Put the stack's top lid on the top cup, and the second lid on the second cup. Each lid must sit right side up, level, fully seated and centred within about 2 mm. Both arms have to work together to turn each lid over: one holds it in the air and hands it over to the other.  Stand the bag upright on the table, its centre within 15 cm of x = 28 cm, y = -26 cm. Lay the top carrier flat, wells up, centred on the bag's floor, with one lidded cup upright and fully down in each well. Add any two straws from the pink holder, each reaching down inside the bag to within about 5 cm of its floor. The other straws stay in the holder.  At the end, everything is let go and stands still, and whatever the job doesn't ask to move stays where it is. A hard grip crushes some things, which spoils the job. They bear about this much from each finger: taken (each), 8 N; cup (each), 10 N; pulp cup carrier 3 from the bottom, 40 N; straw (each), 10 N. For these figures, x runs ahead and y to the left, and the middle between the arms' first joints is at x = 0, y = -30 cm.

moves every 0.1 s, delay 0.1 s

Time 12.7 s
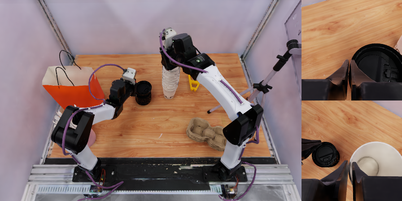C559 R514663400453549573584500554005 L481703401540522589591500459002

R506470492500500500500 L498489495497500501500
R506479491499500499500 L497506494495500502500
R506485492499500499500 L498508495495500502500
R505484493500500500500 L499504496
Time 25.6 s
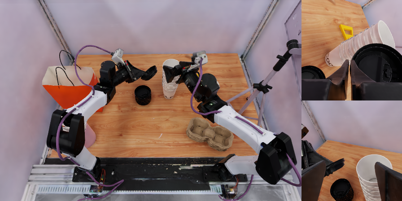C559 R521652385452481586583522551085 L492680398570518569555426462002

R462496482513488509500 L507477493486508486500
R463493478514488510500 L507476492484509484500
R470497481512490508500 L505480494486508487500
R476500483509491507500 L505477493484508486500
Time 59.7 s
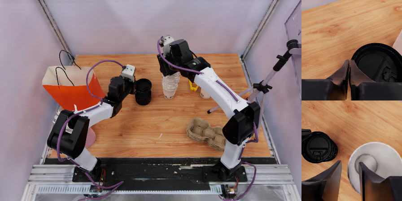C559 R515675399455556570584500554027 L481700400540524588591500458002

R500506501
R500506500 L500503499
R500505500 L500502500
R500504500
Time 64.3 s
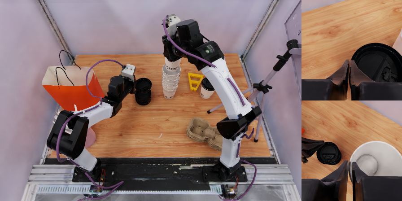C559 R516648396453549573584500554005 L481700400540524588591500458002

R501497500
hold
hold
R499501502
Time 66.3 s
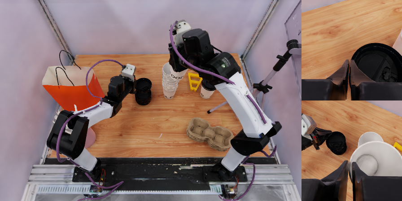C559 R522641374460548578589502545005 L481700400540524588591500458002

R527550487494509496500
R522545499497507498500
R519542506499506500500
R519541511500505500500
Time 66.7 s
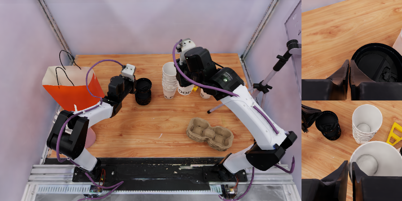C559 R530657369467556576592500540005 L481700400540524588591500458002

R513528511501504501500
R511528509501503501500
R511530509
R516540508500502500500
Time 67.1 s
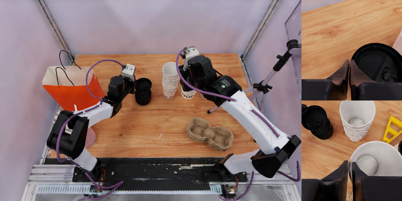C559 R535666371471555578594500535005 L481700400540524588591500458002

R512531506
R509530507
R509532507500499500500
R515542506
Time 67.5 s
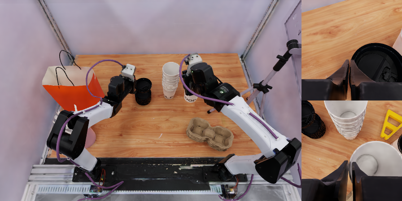C559 R539675373474556579595501531005 L481700400540524588591500458002

R511532504
R510532505500499499500
R510532506
R514540506500500499500
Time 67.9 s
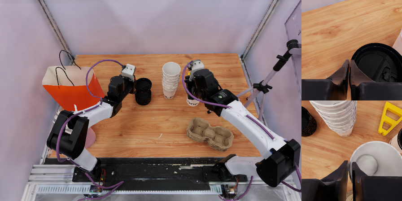C559 R544687374476556579596501528005 L481700400540524588591500458002

R515545505
R511540505
R506532504500498500500
R503527504
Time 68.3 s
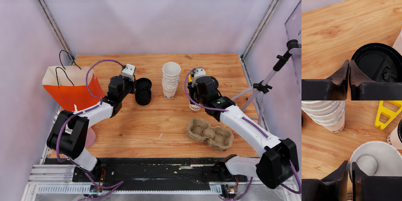C559 R549700375479558579597500526005 L481700400540524588591500458002

R500523503
R500525502500497499500
R500525501499497498500
R500522501498497498500
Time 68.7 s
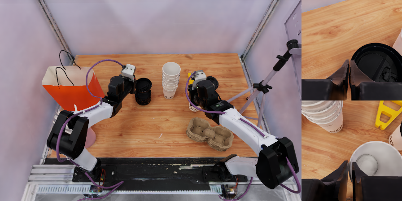C559 R549703376478555581597501526005 L481700400540524588591500458002

R501522500497497498500
R501523499497497498500
R502525498496498497500
R501526498496497497500
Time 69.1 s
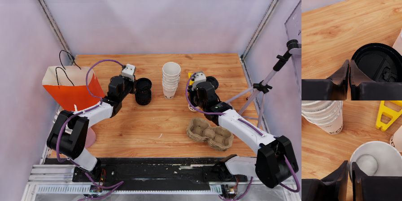C559 R549705377478554581597502526005 L481700400540524588591500458002

R501525498496497497500
R501522497496497497500
R501519497496498497500
R501517497496498498500
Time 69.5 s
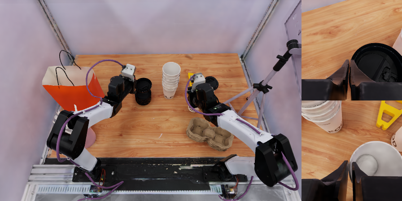C559 R549707377477554581597501526005 L481700400540524588591500458002

R501517497496498497500
R502517496495498497500
R502518496495498497500
R502516496495498497500
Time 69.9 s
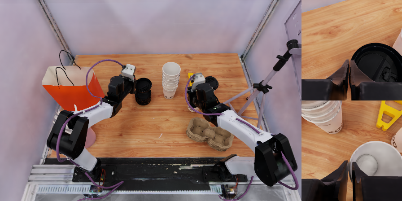C559 R549708377478555581596501526005 L481700400540524588591500458002

R502511496497498498500
R501505498
R501501498
hold
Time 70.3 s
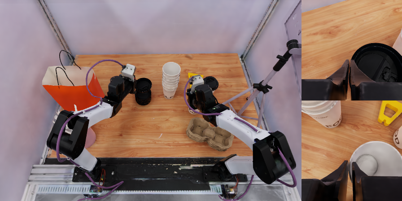C559 R549711376477557579596500528005 L481700400540524588591500458002

hold
hold
R500499500500500500522
R500499500500500500522
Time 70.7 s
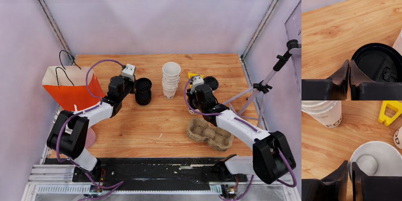C559 R549712376477557579596500528007 L481700400540524588591500458002

R500499500500500500516
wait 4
R500493499
R501487498
R501473496
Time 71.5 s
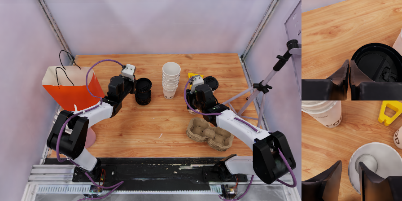C559 R549712376477558578596500528026 L481700400540524588591500458002

R501458496
R500454497
R500462497
R501481495
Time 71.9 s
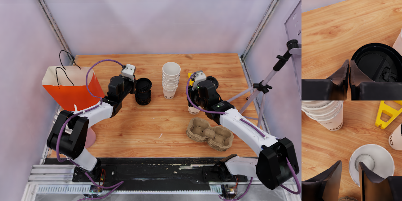C559 R549700375476555580596500528026 L481700400540524588591500458002

R501494496
R500497497
R499494500
R498492501
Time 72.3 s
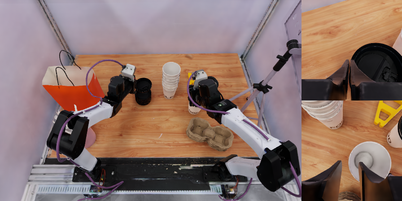C559 R550700374477558578596500528026 L481700400540524588591500458002

R498491502
R498492502
R499495502
R500498501
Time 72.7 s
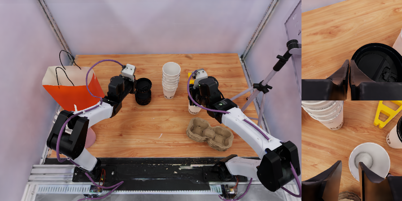C559 R550698374477557579596500528026 L481700400540524588591500458002

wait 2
R496496500502500502500 L502499500499500498500
R493492500504499503500 L503497500498501495500
R484482501509497507500 L507493500496502489500
R475473502513495511500 L512488501494504483500
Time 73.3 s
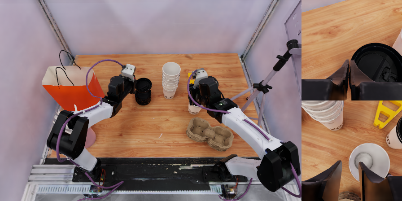C559 R550698374477557579596500528026 L481700400541524588591499458002

R466464503518493515500 L515483501491506477500
R462463503519492517500 L517478502490507474500
R471476502514494514500 L514482501492506480500
R471478501514494514540 L515484498490507480500
